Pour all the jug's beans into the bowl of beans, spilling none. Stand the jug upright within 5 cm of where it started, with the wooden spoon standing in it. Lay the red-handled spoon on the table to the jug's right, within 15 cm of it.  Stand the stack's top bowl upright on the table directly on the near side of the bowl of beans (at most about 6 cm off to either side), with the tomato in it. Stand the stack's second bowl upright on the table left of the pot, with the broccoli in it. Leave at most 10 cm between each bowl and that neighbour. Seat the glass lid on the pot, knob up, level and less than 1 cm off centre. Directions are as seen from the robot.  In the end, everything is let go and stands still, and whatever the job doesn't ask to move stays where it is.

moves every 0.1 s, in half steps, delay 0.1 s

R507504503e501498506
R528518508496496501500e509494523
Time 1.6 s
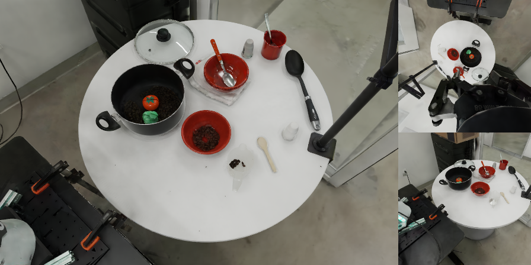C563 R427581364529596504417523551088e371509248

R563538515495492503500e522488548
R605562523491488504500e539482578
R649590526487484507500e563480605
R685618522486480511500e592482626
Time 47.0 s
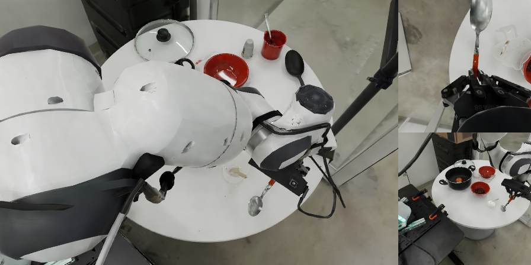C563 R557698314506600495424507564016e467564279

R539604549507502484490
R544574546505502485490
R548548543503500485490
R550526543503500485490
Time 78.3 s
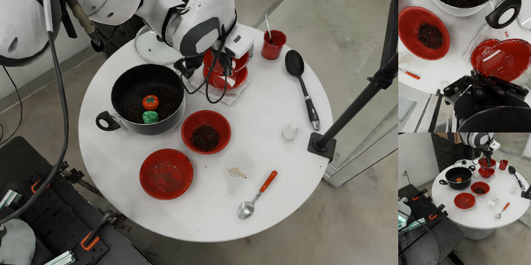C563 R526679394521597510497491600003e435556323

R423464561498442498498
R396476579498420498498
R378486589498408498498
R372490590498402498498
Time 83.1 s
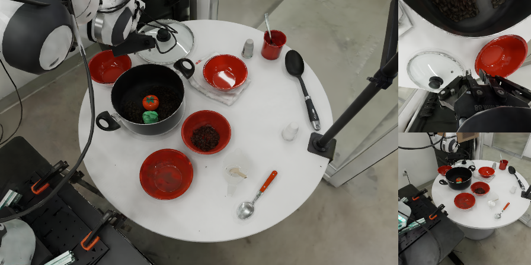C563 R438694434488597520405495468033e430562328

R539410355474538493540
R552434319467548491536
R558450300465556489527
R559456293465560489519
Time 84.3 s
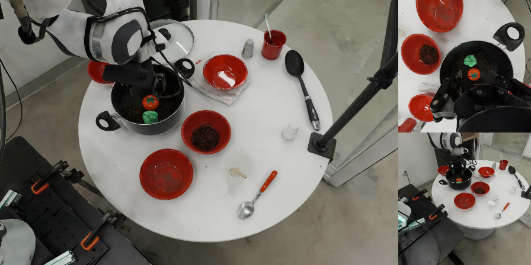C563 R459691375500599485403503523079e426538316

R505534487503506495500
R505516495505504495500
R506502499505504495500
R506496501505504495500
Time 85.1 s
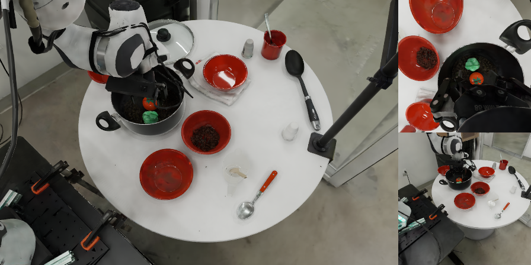C563 R460696373501599486403504525079e428540318

R499496496
R497494496
R498494498
R500492498
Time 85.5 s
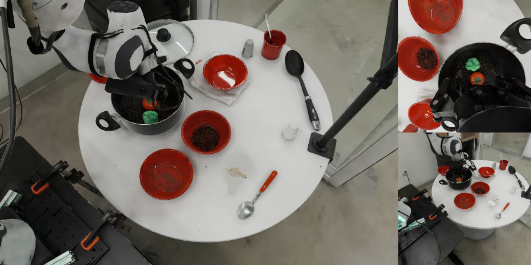C563 R460696373502599486403505525079e427540318

R500494498
R500496498
hold
hold
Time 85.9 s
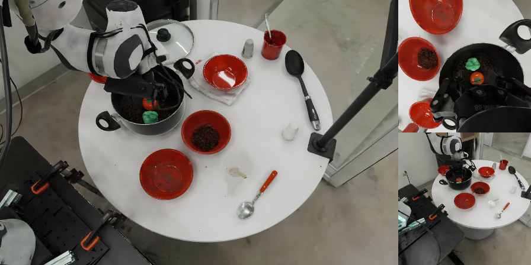C563 R459695373502599486403505525079e427540318

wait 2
R500520498502500502500
R499540496504502501500
R498564492509504502500
R498584492511506502500
R500592492509506502500
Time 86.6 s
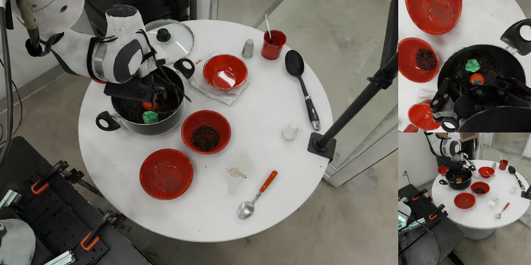C563 R459700372502599489404505526079e428542319

R501590496509506504500
R504574501507504503500
R508560507505504503500
R509550512
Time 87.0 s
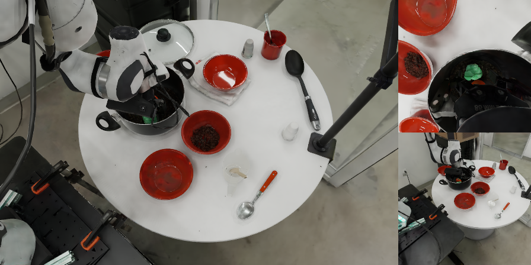C563 R458709369501600491404503528079e431548321

R509544514
R509536514
R509528512
R509524512
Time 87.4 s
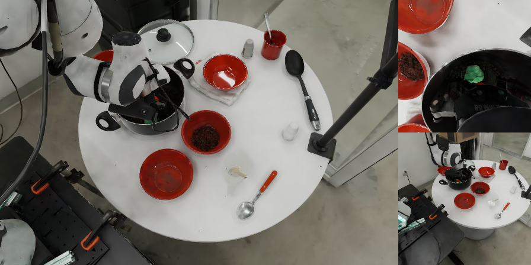C563 R458712369500600492404503528079e431550322

R508520511
R508518511
R508518511
R508518509502500500460
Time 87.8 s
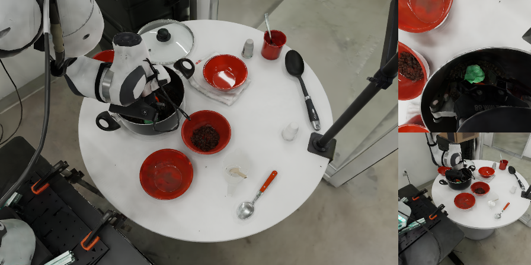C563 R458713370500600492404503529079e432552323

R504514507502500502460
R501508504502500502460
R498502502502500502460
R498498502500500500460
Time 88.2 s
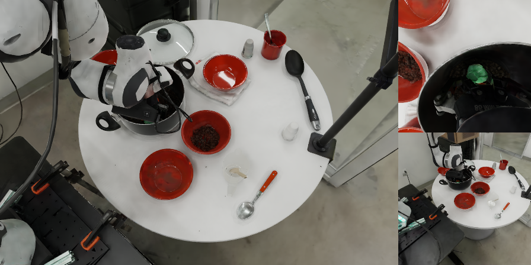C563 R459715370500600493404502529052e433553323

R496496501500498500460
R496496501500498500460
R496496499500498500460
R498496498
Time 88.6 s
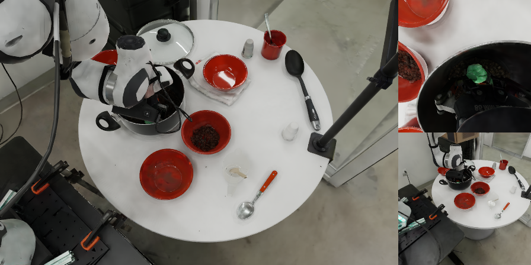C563 R459715371500600493404502529052e433553323

R498496498
R500496498
R500496498
R499496496
R499496496
R499496496
R499496496
R499496496
R499496496
R500496498
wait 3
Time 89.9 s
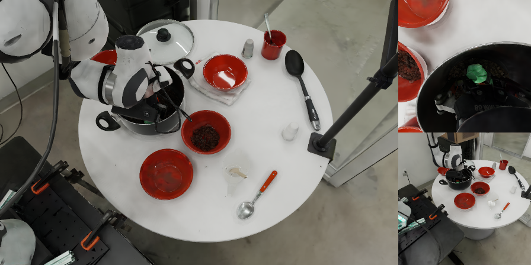C563 R459715371500600493404502529052e433553323

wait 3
R500478500
R500452500
R500410498
R499374496
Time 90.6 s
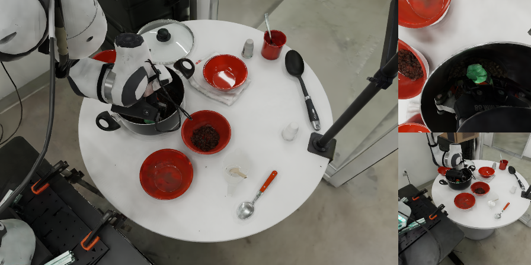C563 R460711372501600495404502528052e432549321

R489350498
R482338502
R458354525
R439374548499502504490
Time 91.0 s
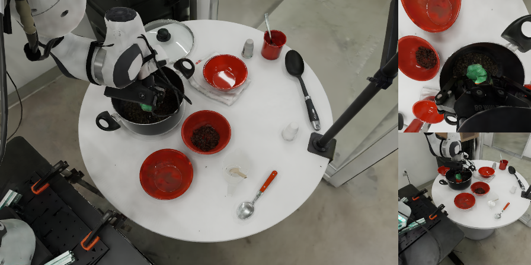C563 R459690374503600495404504527052e427537315

R409418583501504506490
R391454611501506506490
R379486632501506506490
R378504646501508504490
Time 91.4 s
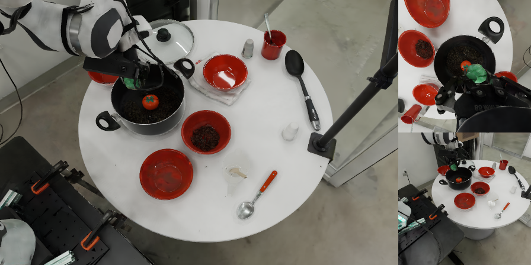C563 R445678388502600498403502526052e420530313

R384520655501508504490
R389532660501508504490
R401556650501508504490
R411574639499508504490
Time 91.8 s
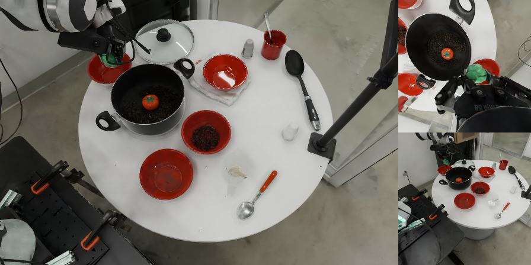C563 R425678411502600501403501525052e413538322

R437604607499508504490
R460624582497508505490
R484642552496508503490
R499648535496508501490
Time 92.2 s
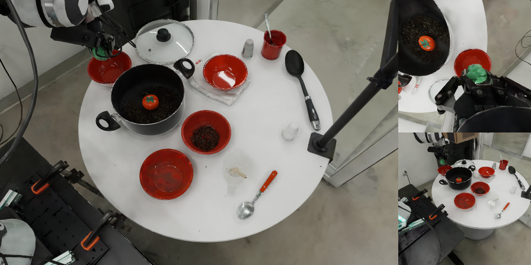C563 R418690420500600500403500526052e412548330

R506638529498508500490
R506624527502506498490
R506598527502506498490
R503574526502506498490
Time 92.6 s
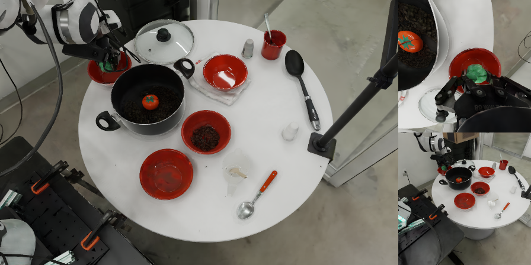C563 R418708420499600499404499527052e413562336

R503556524
R503548522
R504536518
R503530516
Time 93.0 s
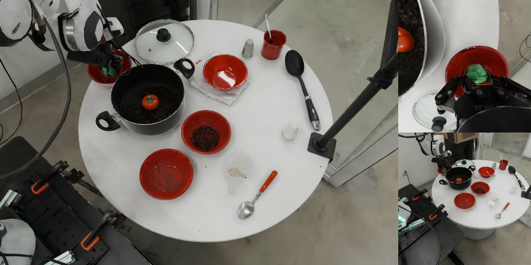C563 R418712421498600499404499527052e413566338

R503524514
R503522514
R502520512502504498517
R502520512502504498517
